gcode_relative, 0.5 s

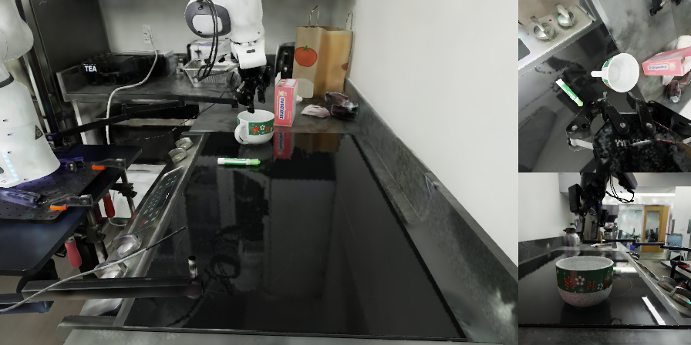R 606 188 151, 8 36 -93, 55 76 34, 46. Camera 661 -770 445, -4 88 -48, 100 5 0

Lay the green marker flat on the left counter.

G91 G1 X-18.5 Y-46.8 Z-22.7 A-9.8 B-0.2 C14.1 S45.9
